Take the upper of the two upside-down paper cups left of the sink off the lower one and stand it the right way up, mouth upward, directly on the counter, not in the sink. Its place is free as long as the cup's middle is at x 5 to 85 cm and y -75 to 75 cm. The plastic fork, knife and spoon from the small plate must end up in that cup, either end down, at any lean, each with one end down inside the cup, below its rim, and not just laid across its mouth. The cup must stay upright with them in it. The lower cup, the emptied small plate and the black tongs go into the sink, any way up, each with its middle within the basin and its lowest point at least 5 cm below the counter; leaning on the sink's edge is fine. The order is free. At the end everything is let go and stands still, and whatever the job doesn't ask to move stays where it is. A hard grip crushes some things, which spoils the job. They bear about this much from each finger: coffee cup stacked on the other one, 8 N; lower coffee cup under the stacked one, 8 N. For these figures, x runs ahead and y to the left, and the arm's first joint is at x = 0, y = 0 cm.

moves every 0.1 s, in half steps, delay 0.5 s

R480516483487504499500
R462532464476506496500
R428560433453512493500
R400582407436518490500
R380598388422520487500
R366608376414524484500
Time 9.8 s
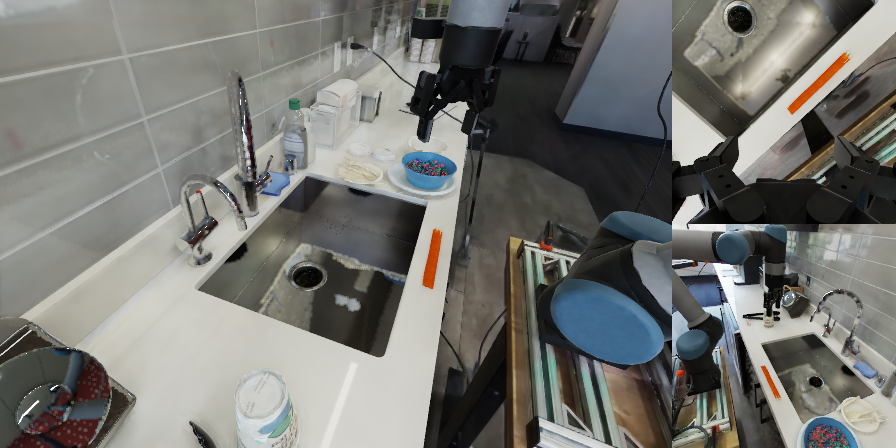C537 R549550381502600501591498542085

R361612370411524484500
R358614368410526482500
R357614366407526482500
R357614366407526482500
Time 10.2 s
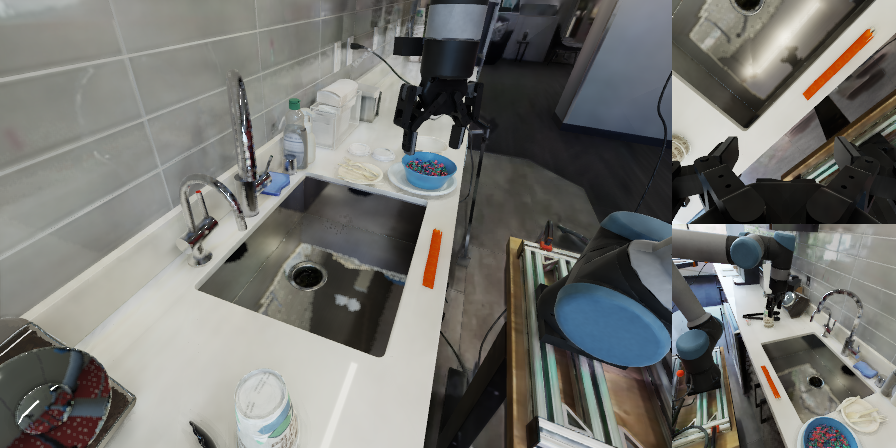C537 R542556374503599485592503538085

R357614366407526482500
R355614368407526482500
R357616369407526482500
R355616370408526484500
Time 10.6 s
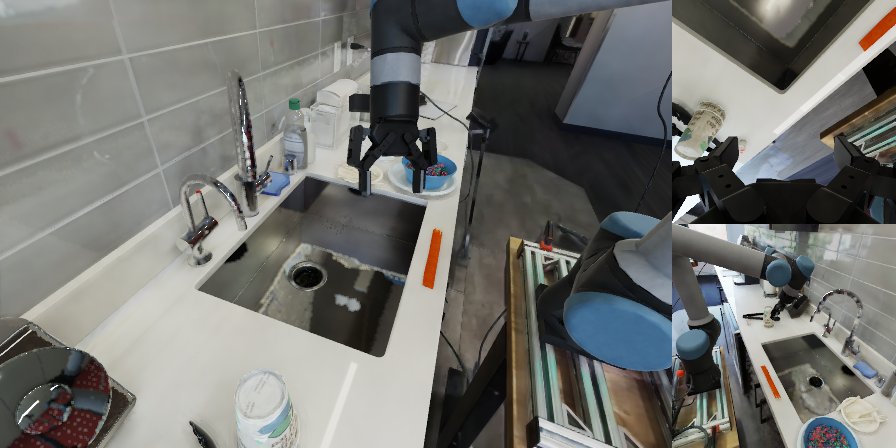C537 R525570360506587450596509527085

R369616362407526482500
R382614355407526482500
R413600364418522485500
R439588375431520487500
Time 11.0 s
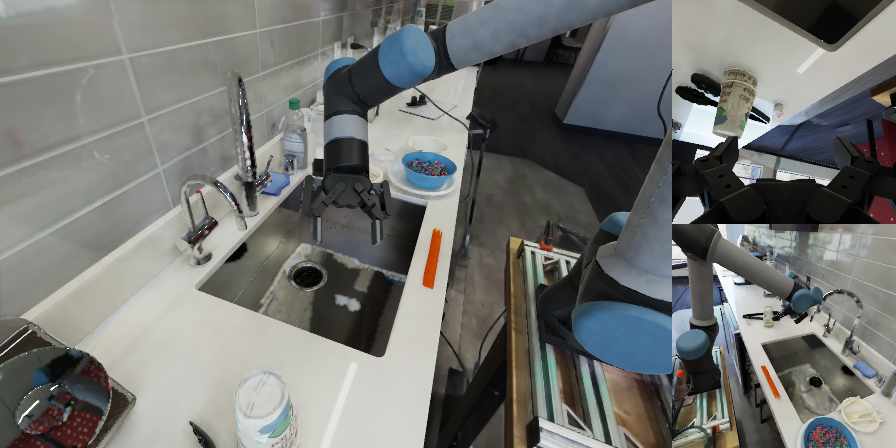C537 R508583344504560420599510513085

R462564411453516490500
R479542442470510493500
R490524467484506496500
R497514483492502497500
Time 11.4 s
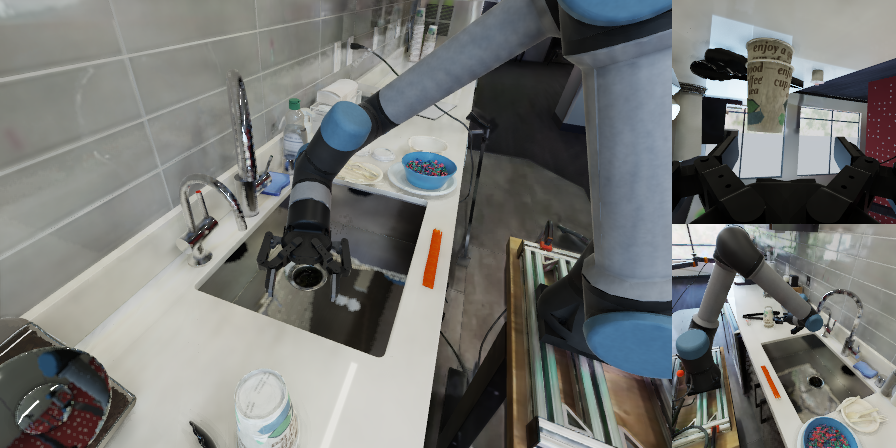C537 R490598325497520402600505498085

R500508492
R501506496
R503504497
hold
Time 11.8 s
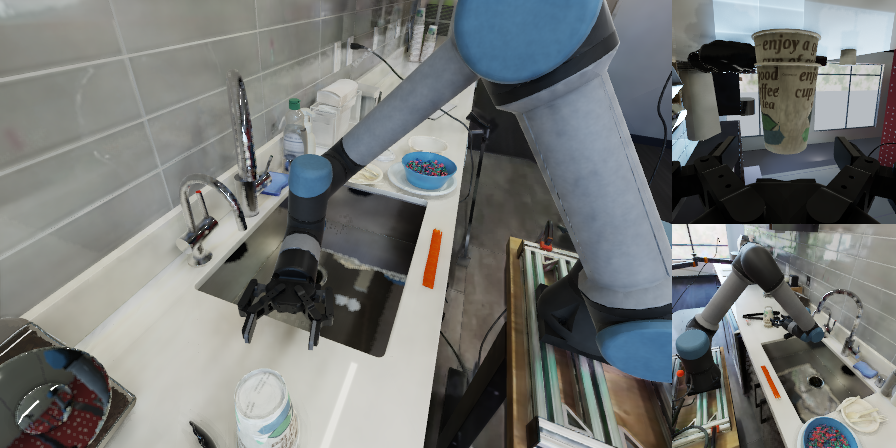C537 R486604315492502400600501492085

hold
hold
hold
R499500479
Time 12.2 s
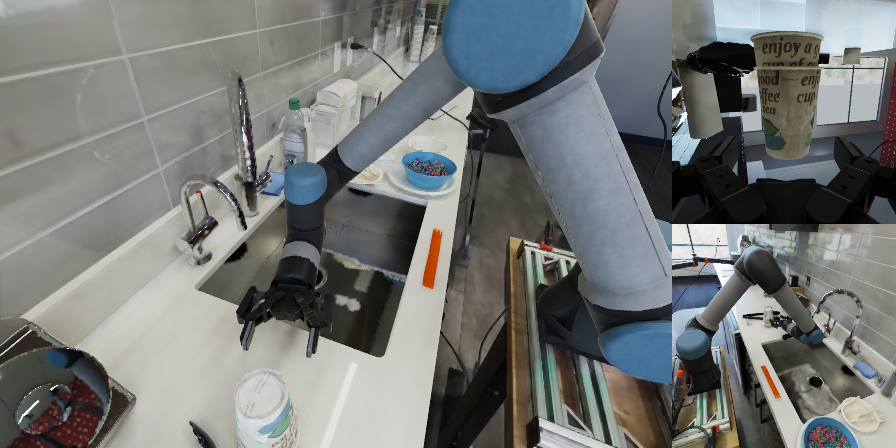C537 R485605314491500400600500491085

R499500456
R496500428
R495498409
R492498398
R492496395
R492496401
R492494409
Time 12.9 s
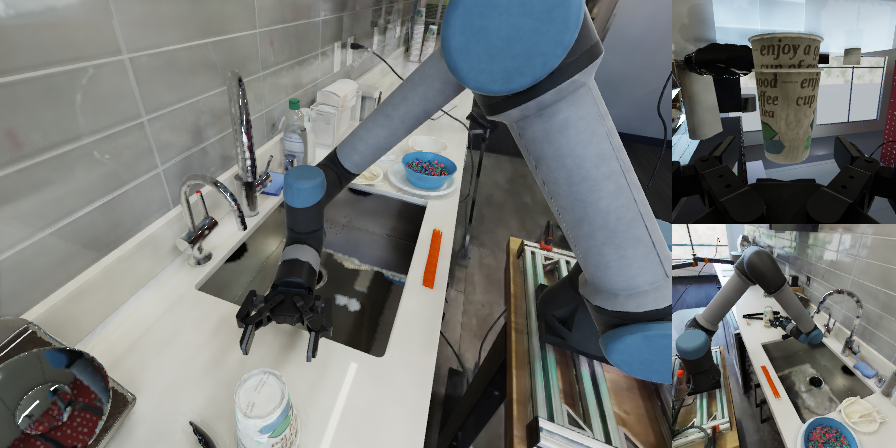C537 R485606312492500400600500492085

R495494435
R496494456
R499494476501500501483
R499494487501500501483
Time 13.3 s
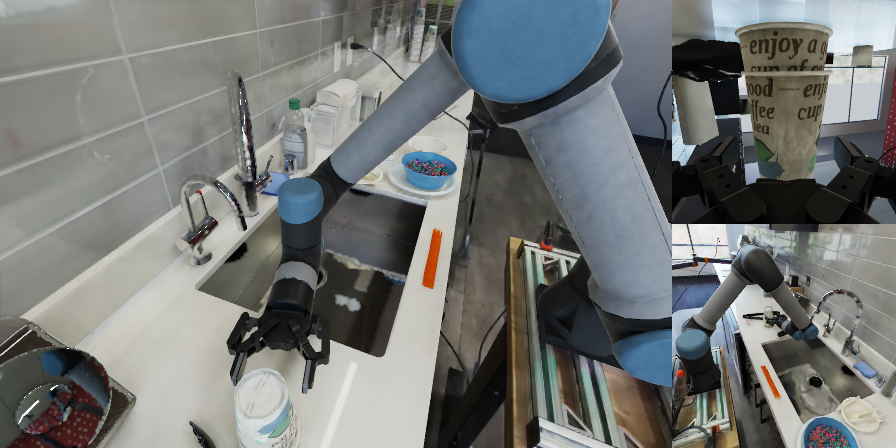C537 R485606300492500400600499492085

R500494494501500501483
R499494499
R499494499
R500496500
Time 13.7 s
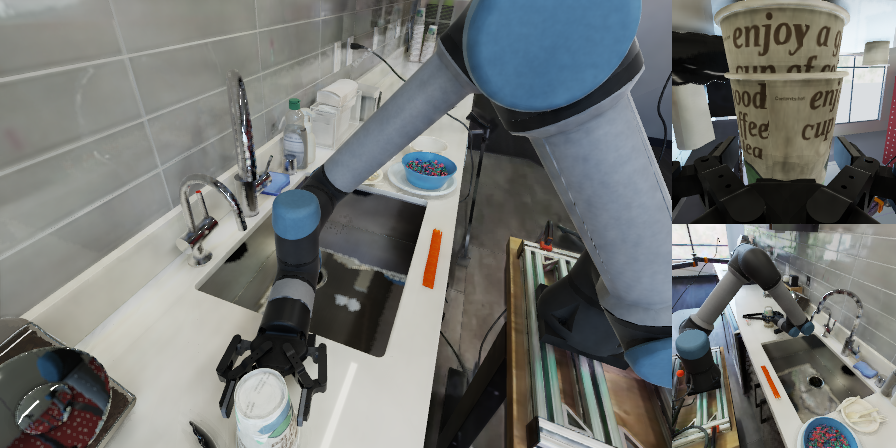C537 R484606292492500400600499492085

hold
hold
hold
hold
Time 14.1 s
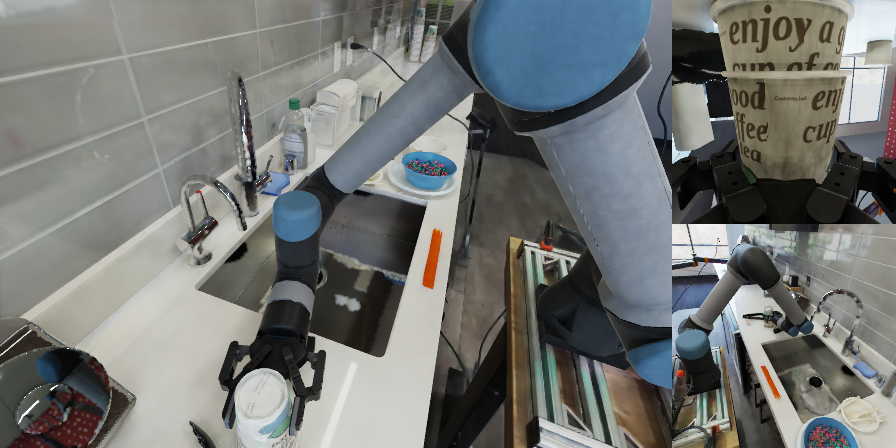C537 R484606290492500400600500492068

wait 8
R499502501
R499504501
R499504501
R500504500
R500504500
R499504499
hold
R499504499
hold
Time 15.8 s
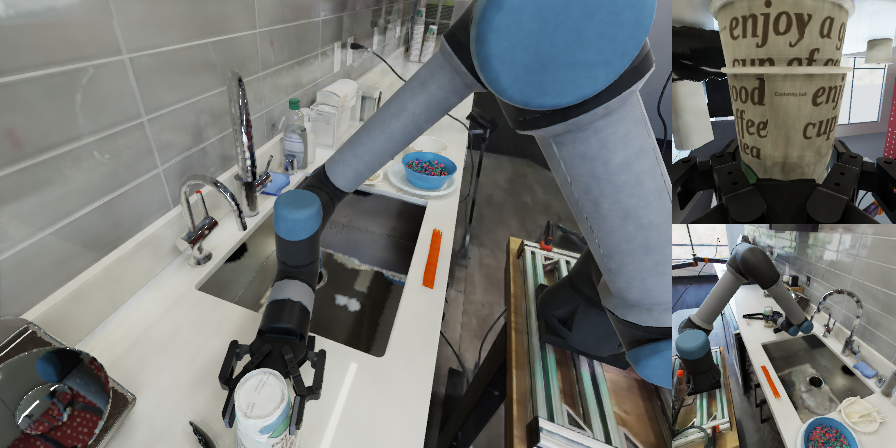C537 R484606290492500400600500492068

R500502500
R500502500
R500502500
R500504500
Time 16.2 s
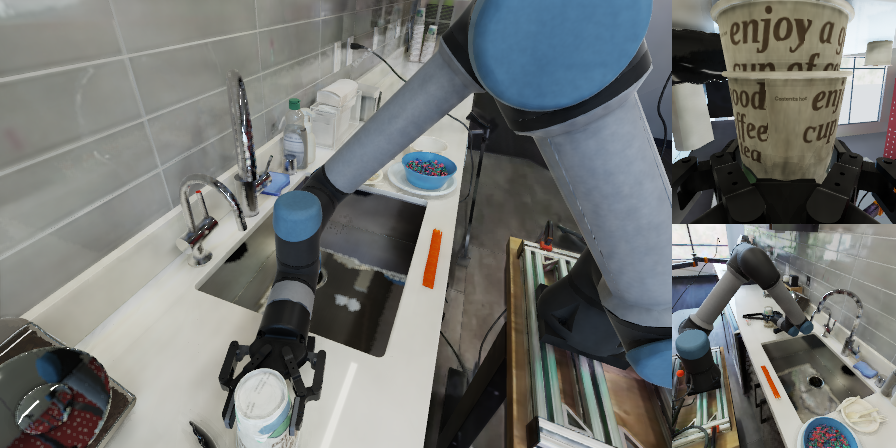C537 R484606290492500400600500492068

R500500500
hold
R500498500
hold
R500482500
R500468500
R500438500
R500412500
R500386500
R500370500
R500376500
R500386500
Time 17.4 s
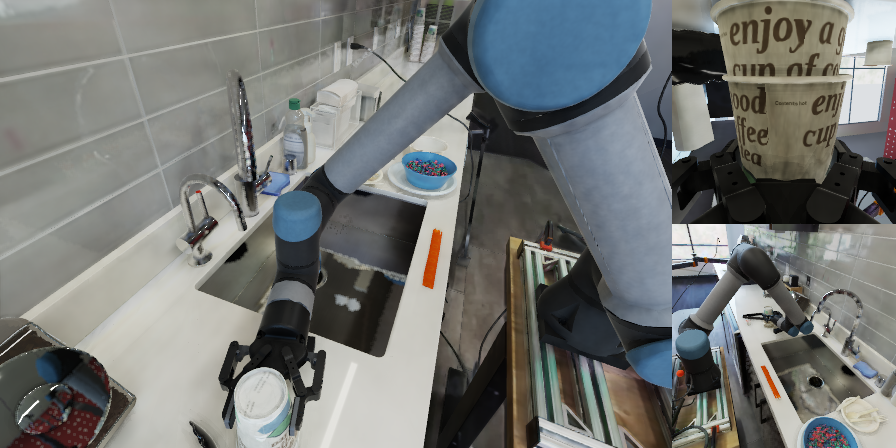C537 R484606290492500400600500492068

R500418500
R500446500
R500468500
R500480500
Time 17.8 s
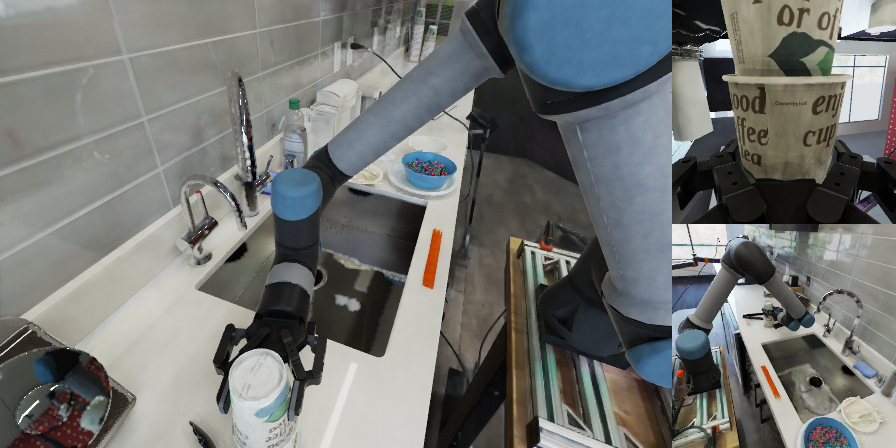C537 R484594290492500400600499492068

R500488500
R500496500
hold
hold
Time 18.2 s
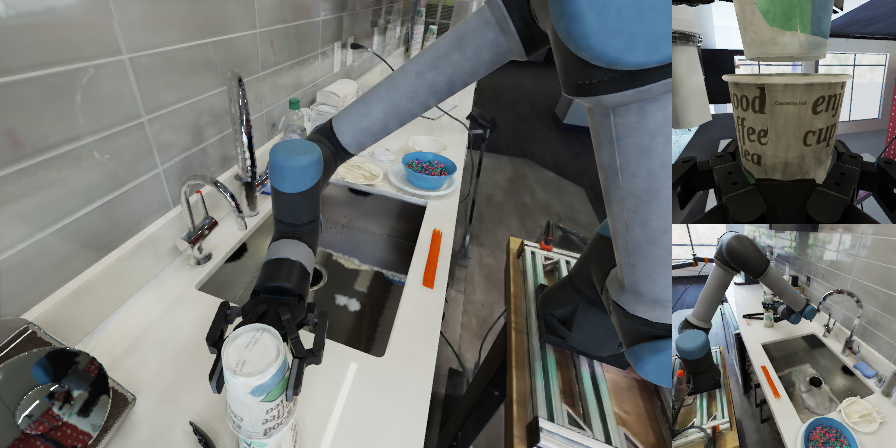C537 R484584290492500400600499492068

R500504500
R500504500
R501504507501500518500
R503502514504500538500
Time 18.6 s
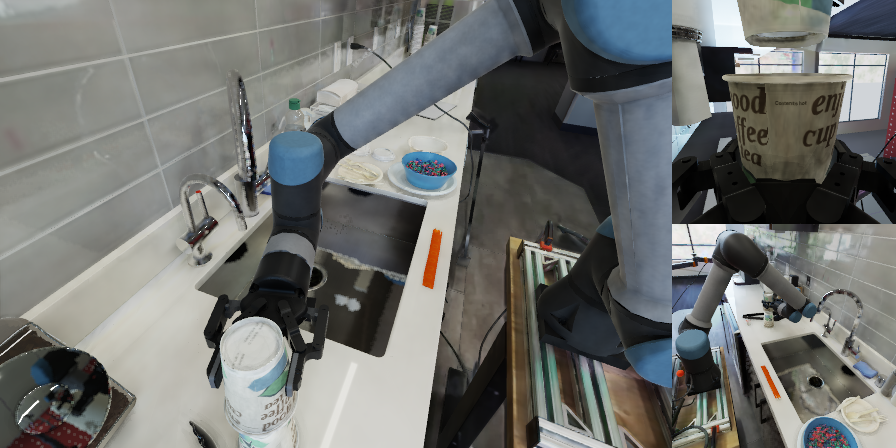C537 R484582290492500400600500492068

R504502527507502575500
R505500540509502606500
R507498550513502633500
R508496557515504651500
R510498561516504661500
R511502565517504666500
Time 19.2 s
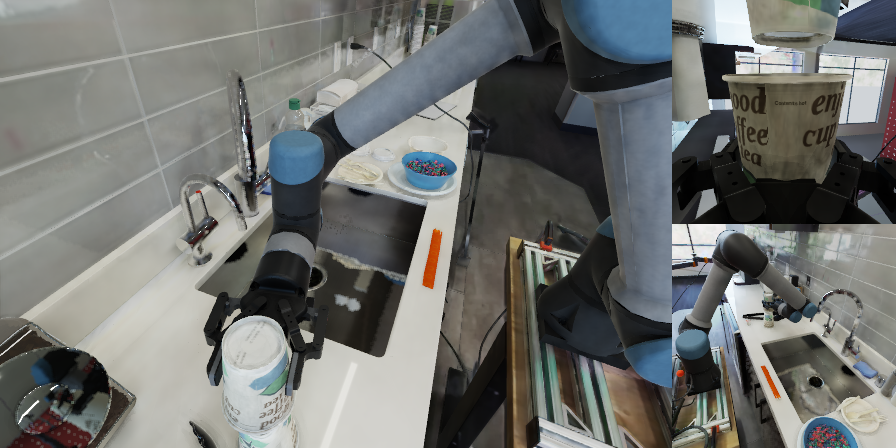C537 R484582291492500400599510492068

R511506568520504668500
R512512572522504670500
R512516575523504671500
R511520576523502671500
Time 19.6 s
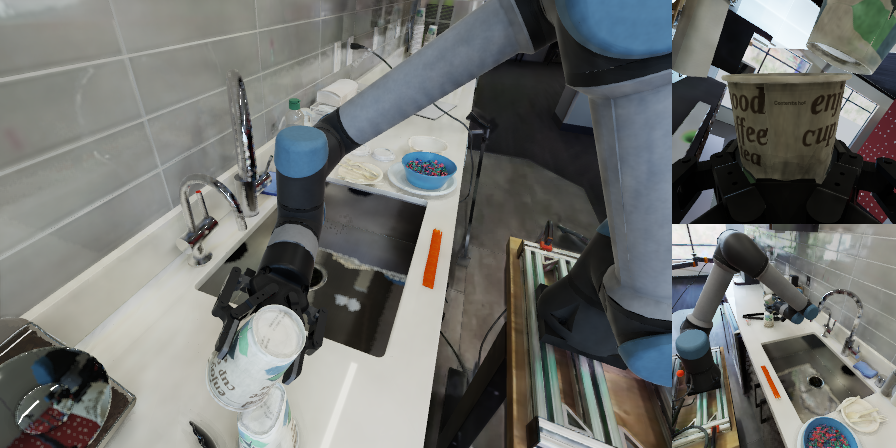C537 R484582297490501400583555492068

R511522576523502671500
R511524576523502671500
R511536571522502670500
R511548565523502671500
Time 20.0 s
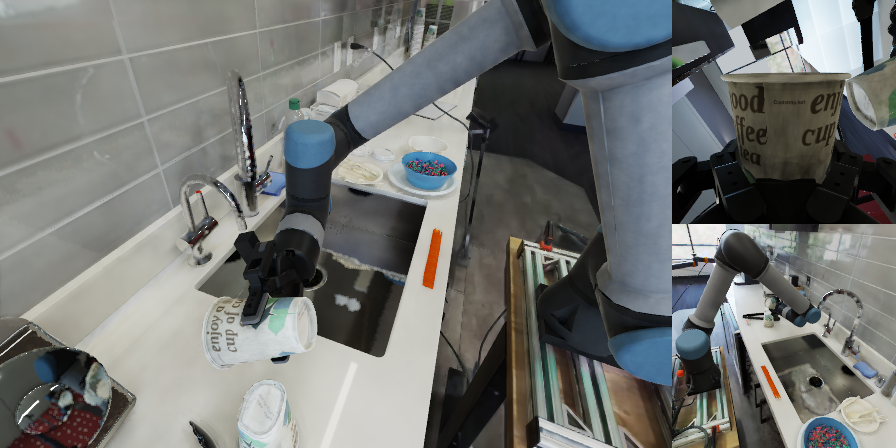C537 R485582305488501401528596497068

R510568552523502668500
R508586540522502667500
R507588527519502644500
R504586516516500622500
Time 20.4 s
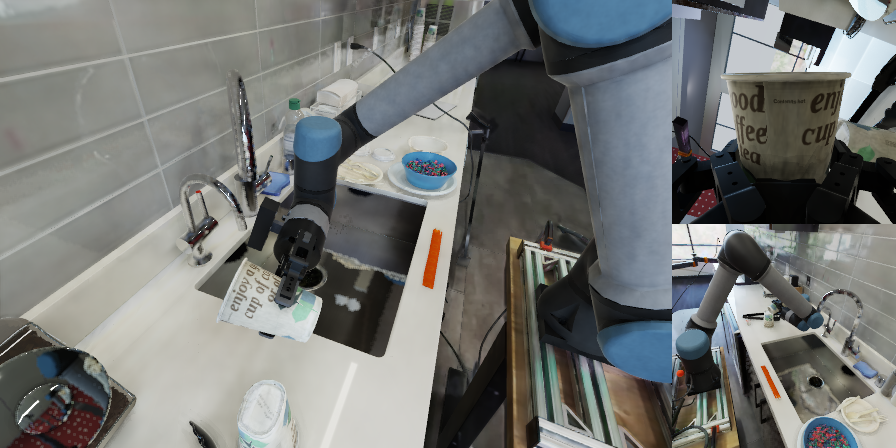C537 R486584314486501401459591507068

R504566507512500584500
R504544504507500552500
R504526501504500527500
R503516500501500513500
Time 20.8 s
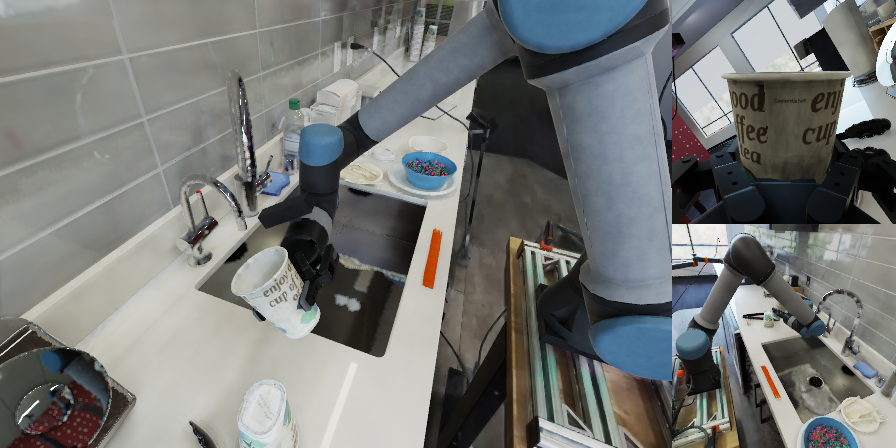C537 R487591320485501401411544514068

R503510500
R503508500
R503506500
R503504500
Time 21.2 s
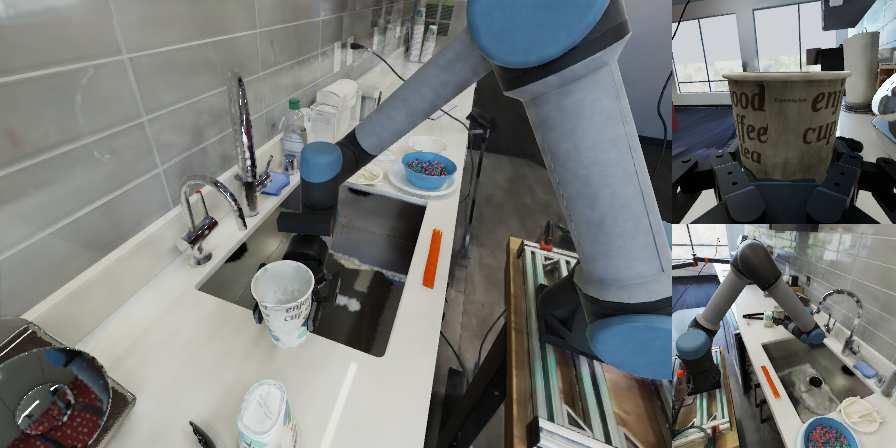C537 R487598322485500401401504515068

hold
hold
hold
hold
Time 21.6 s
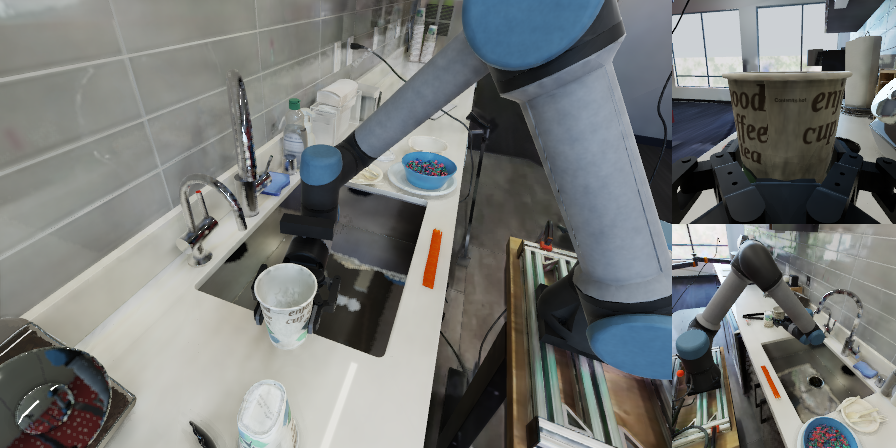C537 R487600322485500401401499515068

hold
R499528499
R500560500
R500590500
R500612500
R500602500
R500586500
R500558500
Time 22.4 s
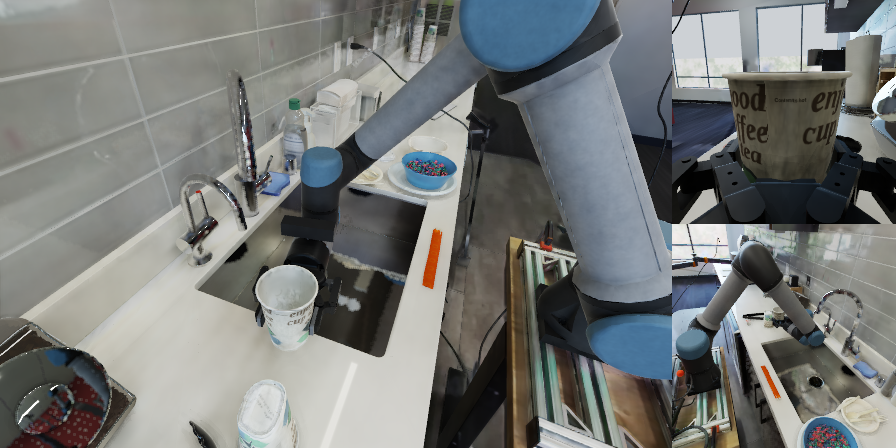C537 R488601322485500401401500515068

R500534500
R497518500500500500517
R497508500500500500517
R497504500500500500517
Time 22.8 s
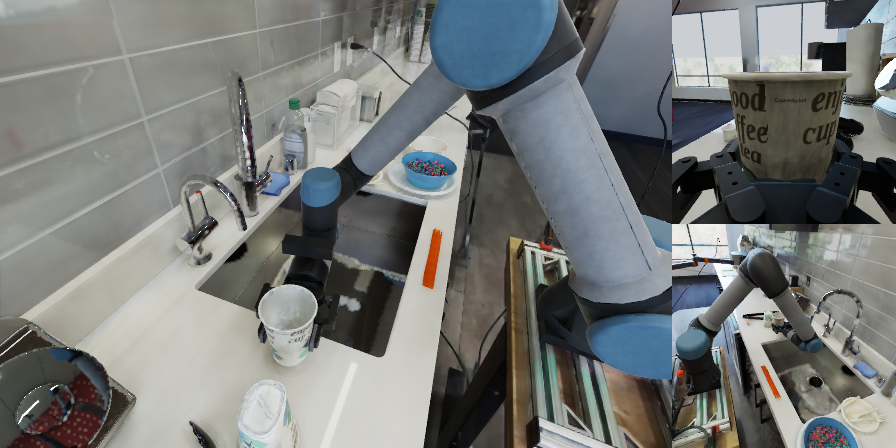C537 R488614322485500401401500515068

R497502500500500500517
hold
hold
hold
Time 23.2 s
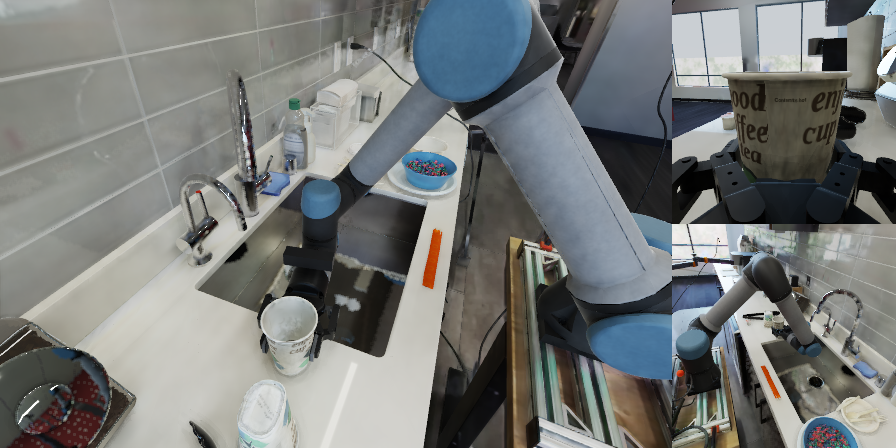C537 R488618322485500401401500515068

hold
hold
hold
hold
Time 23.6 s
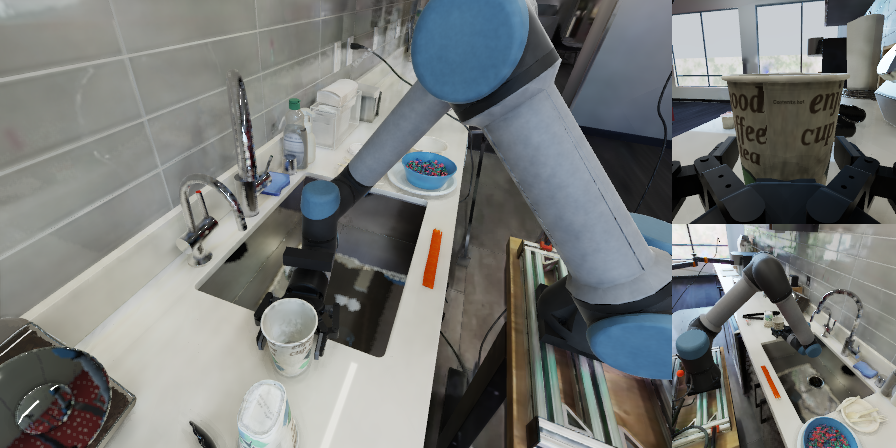C537 R488618322485500401401501515085

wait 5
R504496530
R510492558
R515474592510502499500
R519456616521502496500
R515416595550504490500
R511382568575506482500
R503368523596508478500
R496364490612512474500
R489384449620514474500
R485400416626514474500
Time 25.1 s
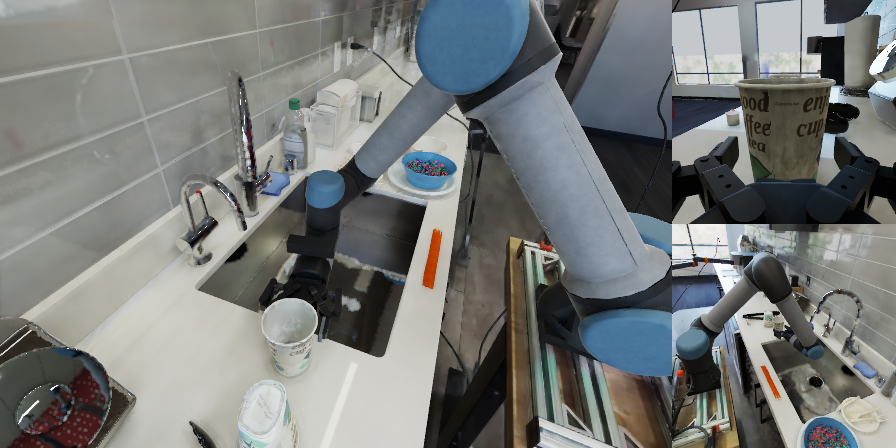C537 R489616330484503401401501516085

R477432377632516474500
R470458344633516475500
R466480320632518477500
R462494305629516480500
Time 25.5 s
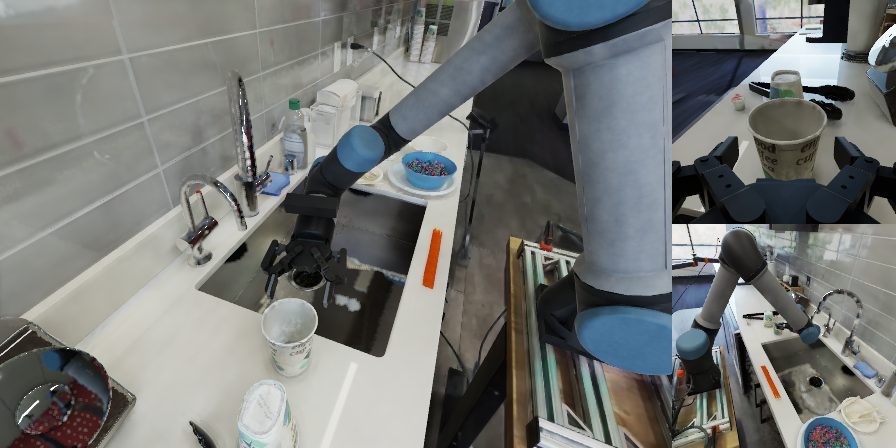C537 R490603335486536408401504516085

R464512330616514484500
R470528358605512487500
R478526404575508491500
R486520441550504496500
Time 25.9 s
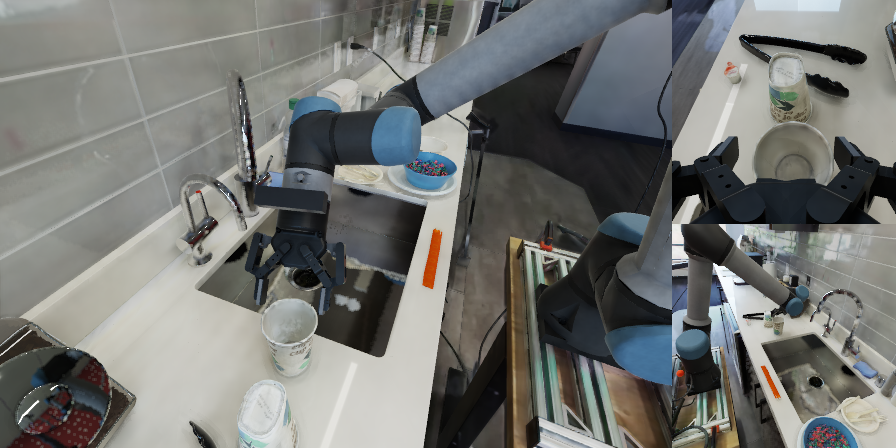C537 R489596322493578438403507521085

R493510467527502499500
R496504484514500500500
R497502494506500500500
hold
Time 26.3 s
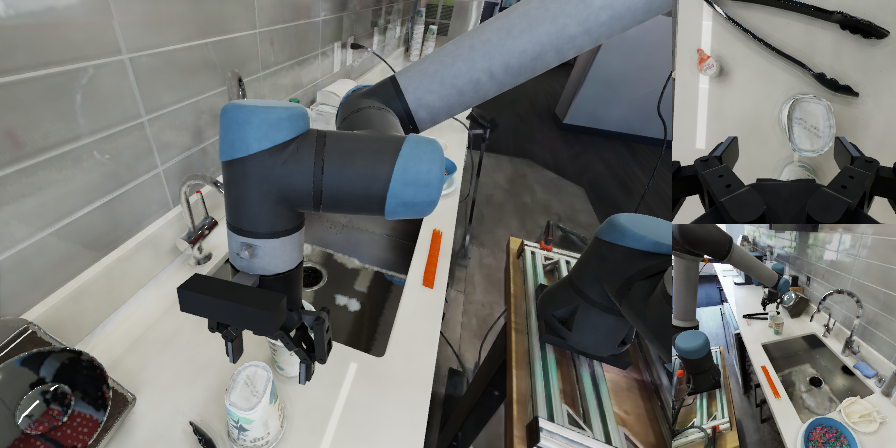C537 R485598302499599484404504529085

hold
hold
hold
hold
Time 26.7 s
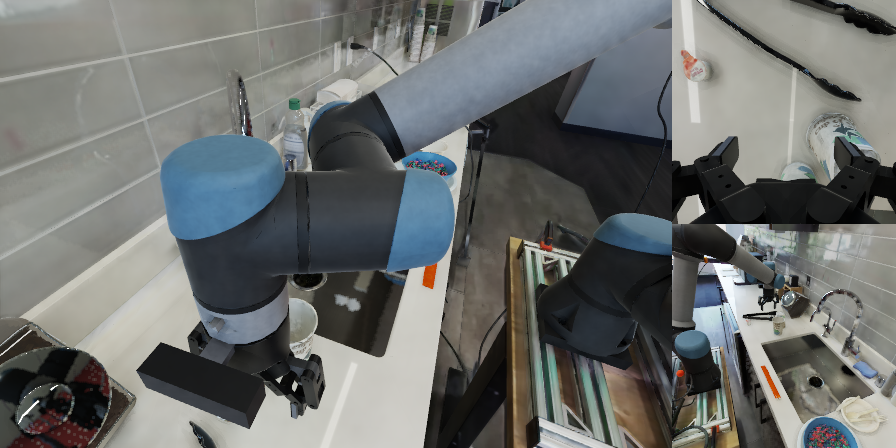C537 R484599296500600500405500531085

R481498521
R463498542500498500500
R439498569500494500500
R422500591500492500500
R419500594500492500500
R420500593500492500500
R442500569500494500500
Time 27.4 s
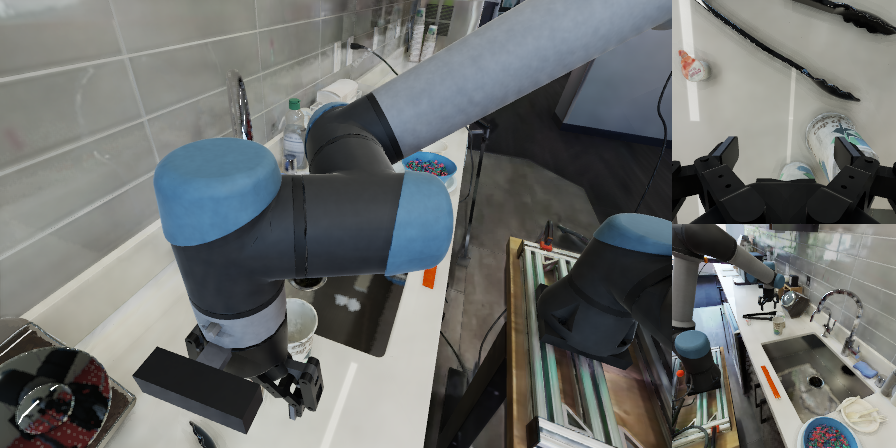C537 R483599297500600500405500531085

R462500546
R479500527
R490500515
R496500507
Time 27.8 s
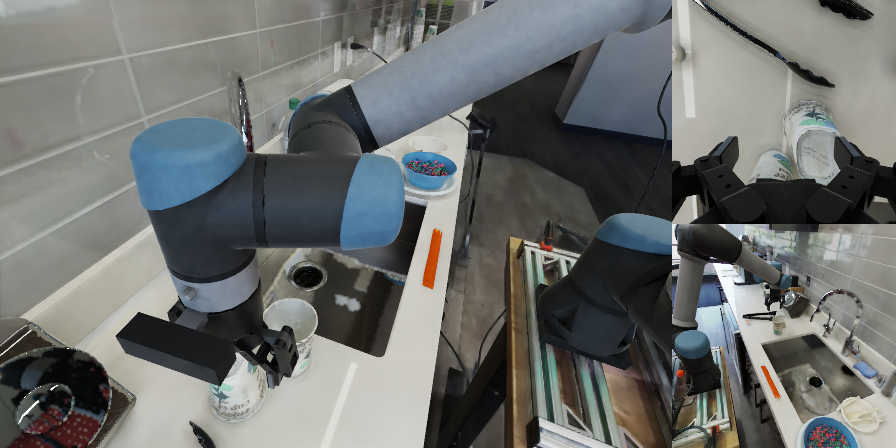C537 R475599306500600500404500528085

hold
hold
R504500496
R504500496
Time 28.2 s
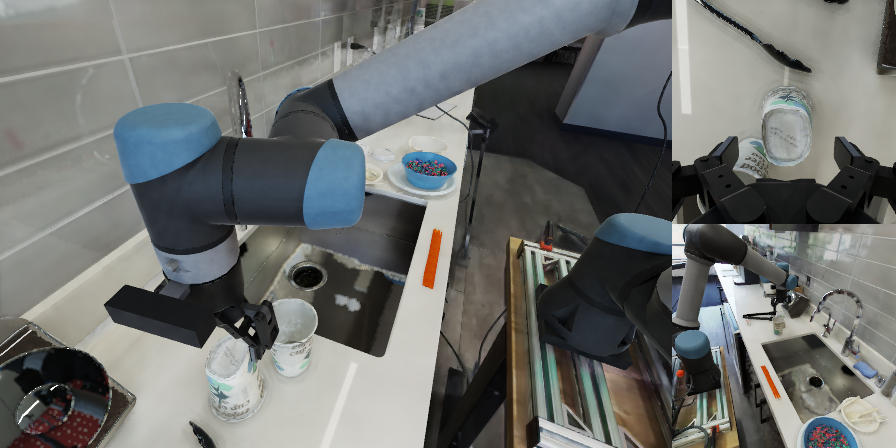C537 R469599312500600500403500526085

R504500496
R504500496
R503500497
hold
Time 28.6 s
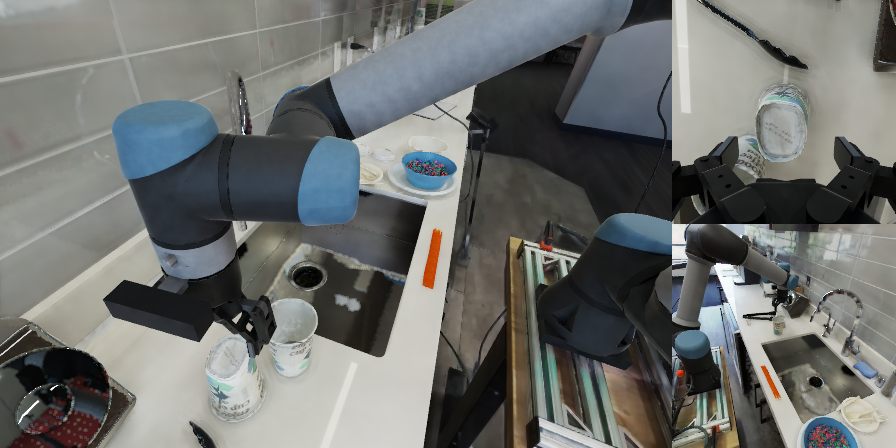C537 R469599313500600500403500526085

hold
hold
hold
hold
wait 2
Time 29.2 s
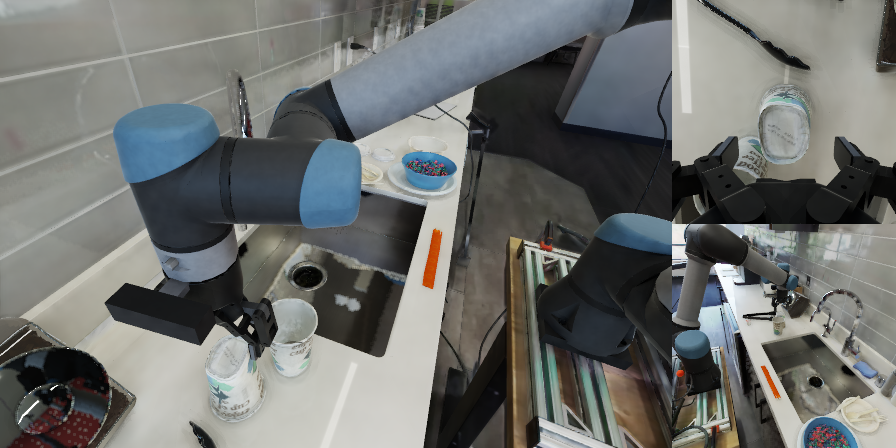C537 R469600313500600500403500526085

hold
R500520497
R501540496500496500500
R501558496
R501572496
R503562497
R503546497
R503532497499498499476
R503520497499500499476
R503514497499500499476
R503512500
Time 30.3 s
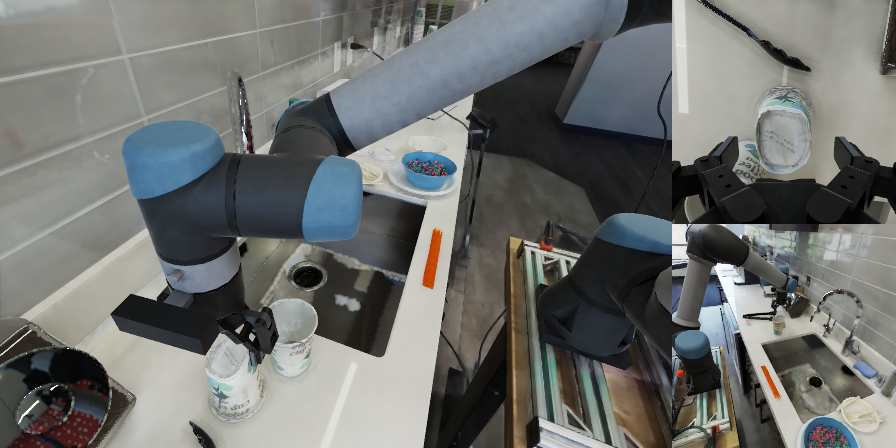C537 R469605312499600500403499525085

R503510500500500497490
R501508501
R501504501
hold
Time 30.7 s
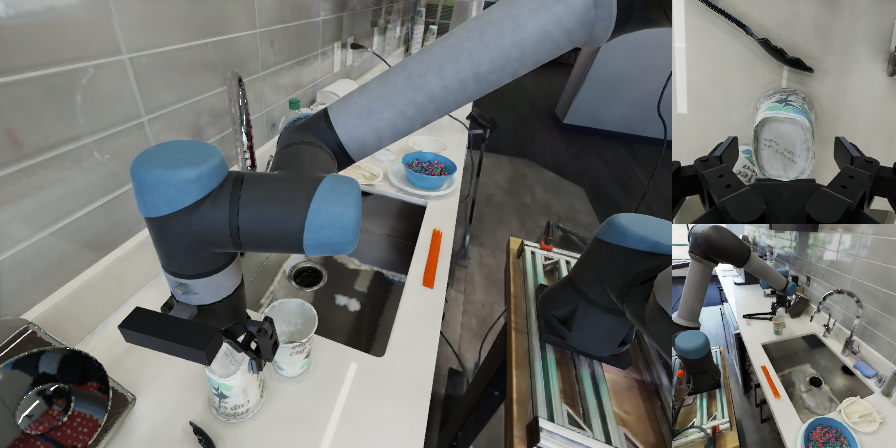C537 R469608312499600500403499525078

hold
R497496500
R497496500
R497496500
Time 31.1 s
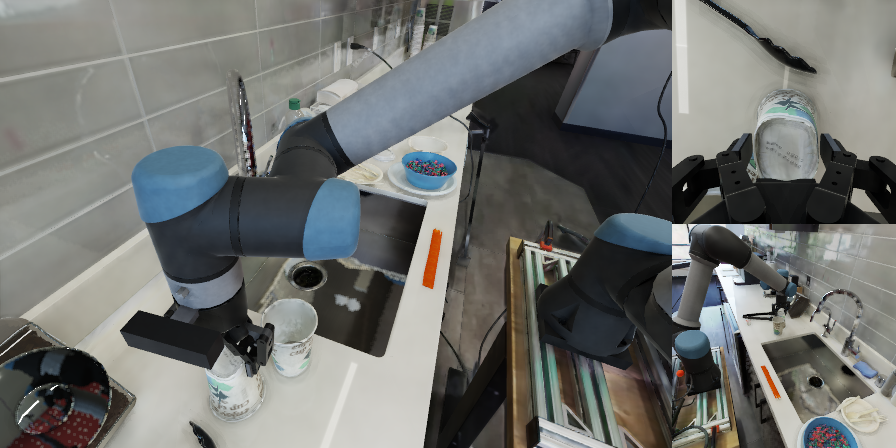C537 R469609312500600500403500525061

hold
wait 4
R500500500
hold
R500502500
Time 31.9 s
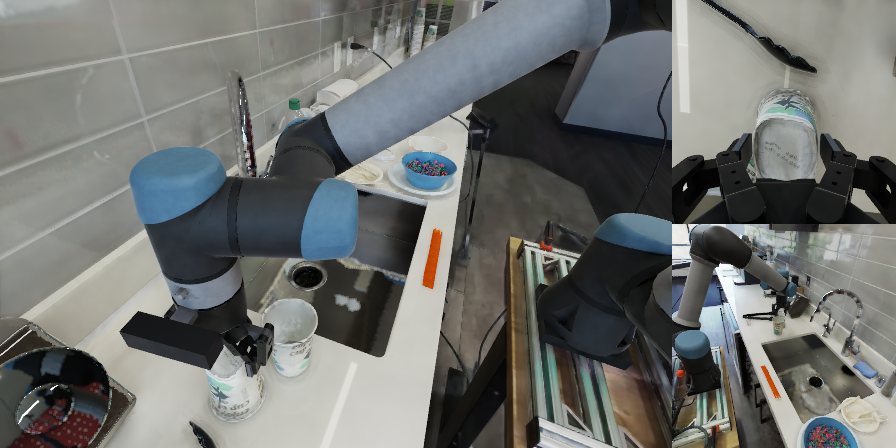C537 R469609312500600500403500525061

hold
R500504500
R500504500
R501506499
R503506500
R503508500
R503508500
R503510500
R503510500
R503510500
R503510500
R503510500
R503510500
R503508500
R500500500
R500500500
R500498500
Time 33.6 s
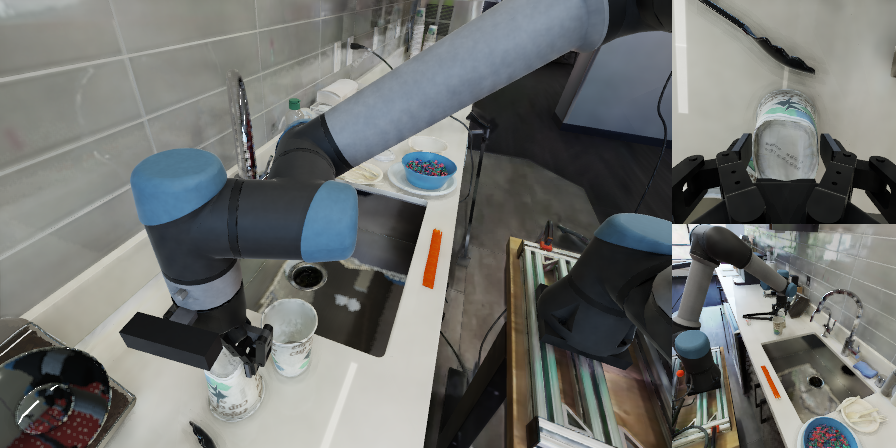C537 R469610312500600500403500525061

R500496500
R497494500
R497492500
R497492500
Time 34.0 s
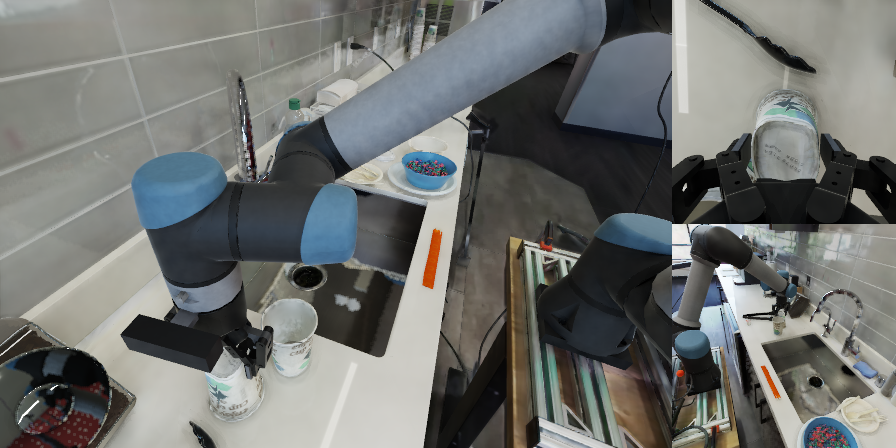C537 R469610312500600500403500525061

R497492500
R497494500
R497494500
R497496500
R497498500
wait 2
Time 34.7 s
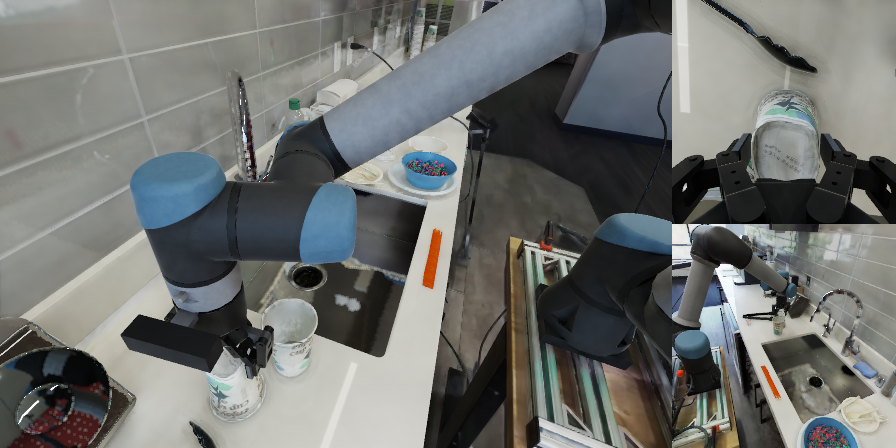C537 R469610312501600500403501525061

R497502500
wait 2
R500504500
R500504500
R500506500
R503506500
R503506500
R503506500
R503506500
R503506500
R500500500
hold
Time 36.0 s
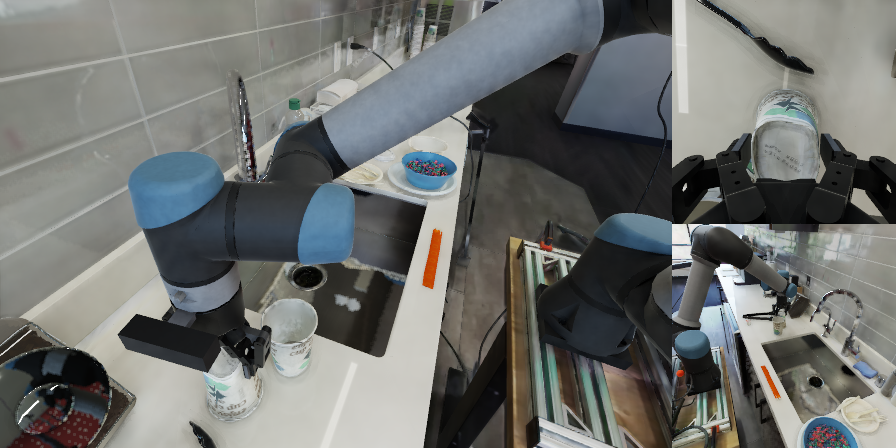C537 R468610312500600500403500525061

R500498500
R500496500
R500496500
R491474503
R480450506
R467440529
R457434551
